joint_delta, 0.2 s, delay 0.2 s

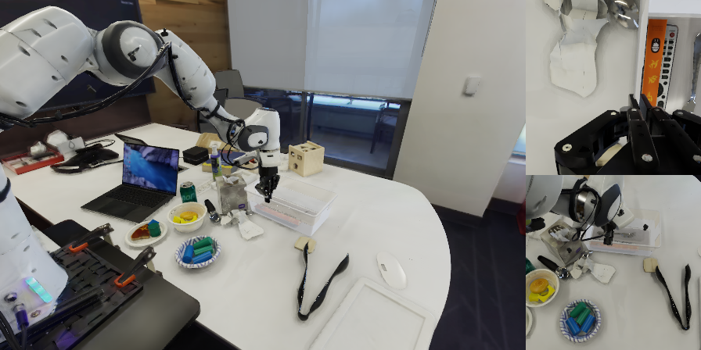R joints -4 57 -13 -85 15 139 72, 673 -185 112, -2 -1 -100, 99 -11 -2, 8. Camera -49 -614 642, 76 47 -45, 52 -85 -2

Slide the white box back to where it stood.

R497504504504506505501492
